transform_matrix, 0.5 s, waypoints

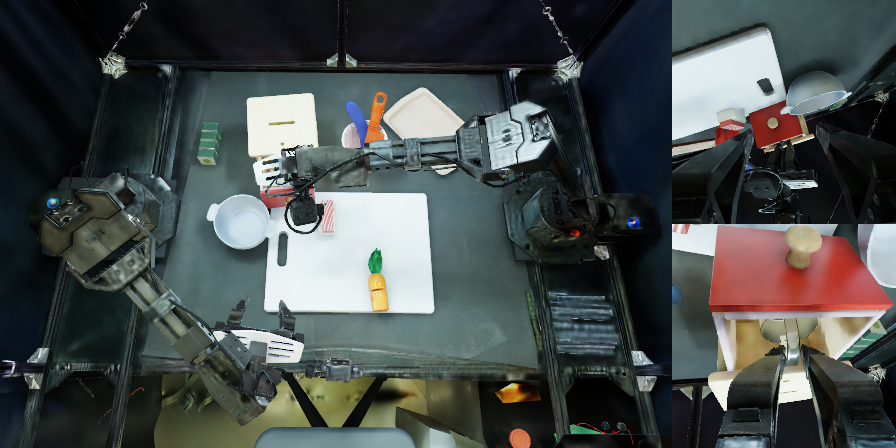R 87 119 107, 39 26 -88, -29 95 15, 11. L -202 144 114, 73 8 -68, 11 97 23, 55. Camera -316 14 894, 33 0 -94, 1 -100 1
right matrix: -0.873 -0.289 0.393 0.087 -0.194 0.945 0.263 0.119 -0.447 0.153 -0.881 0.107; gripper: 0.011
left matrix: -0.678 0.105 0.728 -0.202 0.238 0.968 0.082 0.144 -0.696 0.228 -0.681 0.114; gripper: 0.055

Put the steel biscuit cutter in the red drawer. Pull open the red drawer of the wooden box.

right matrix: -0.872 -0.280 0.401 0.094 -0.199 0.952 0.233 0.115 -0.447 0.123 -0.886 0.090; gripper: 0.000
left matrix: -0.677 0.107 0.728 -0.203 0.240 0.967 0.081 0.145 -0.695 0.229 -0.681 0.114; gripper: 0.056
